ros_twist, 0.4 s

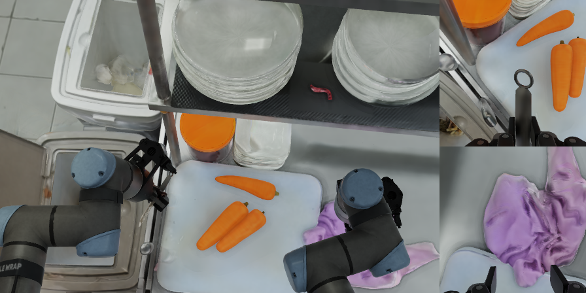R 413 -312 186, 4 -13 -99, -97 -24 0, 60. L 423 130 227, 10 -28 -95, -64 -75 15, 19. Camera 133 -35 1460, 32 3 -95, 8 -100 0

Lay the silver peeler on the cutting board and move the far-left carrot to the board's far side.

right_twist: {linear: {x: 0.001, y: 0.003, z: -0.001}, angular: {x: 0.00, y: 0.00, z: -0.01}}
right_gripper: {position: 0.059}
left_twist: {linear: {x: -0.005, y: -0.076, z: -0.191}, angular: {x: 0.42, y: 0.36, z: 0.26}}
left_gripper: {position: 0.001}
